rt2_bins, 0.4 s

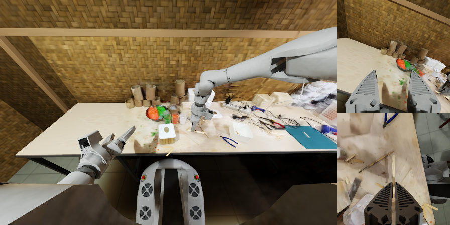R 351 -167 61, 0 0 -100, -97 25 1, 7. L 211 265 221, 92 1 -39, 15 -94 32, 119. Base. Camera -107 22 637, 75 -1 -66, 0 -100 1

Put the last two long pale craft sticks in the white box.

0 129 126 129 128 127 128 243 128 128 128 128 128 128 2 128 128 128
